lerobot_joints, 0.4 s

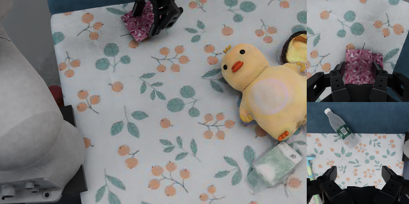R joints -1 -42 -1 -154 0 113 45, 328 -260 316, 1 0 -100, -100 2 -1, 85. L joints 27 14 13 -148 6 140 148, 249 487 30, -36 -14 -92, -36 93 0, 52. Camera 153 -8 769, 8 38 -92, 97 -23 -1
{"right_j1.pos": -0.8, "right_j2.pos": -41.7, "right_j3.pos": -1.0, "right_j4.pos": -154.2, "right_j5.pos": -0.4, "right_j6.pos": 113.0, "right_j7.pos": 44.6, "right_grip.pos": 100, "left_j1.pos": 26.6, "left_j2.pos": 14.2, "left_j3.pos": 12.9, "left_j4.pos": -147.8, "left_j5.pos": 6.1, "left_j6.pos": 139.9, "left_j7.pos": 148.4, "left_grip.pos": 61}

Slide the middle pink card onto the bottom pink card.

{"right_j1.pos": -0.8, "right_j2.pos": -41.7, "right_j3.pos": -1.0, "right_j4.pos": -154.2, "right_j5.pos": -0.4, "right_j6.pos": 113.0, "right_j7.pos": 44.6, "right_grip.pos": 100, "left_j1.pos": 27.8, "left_j2.pos": 15.7, "left_j3.pos": 13.9, "left_j4.pos": -145.5, "left_j5.pos": 6.7, "left_j6.pos": 138.9, "left_j7.pos": 150.1, "left_grip.pos": 47}
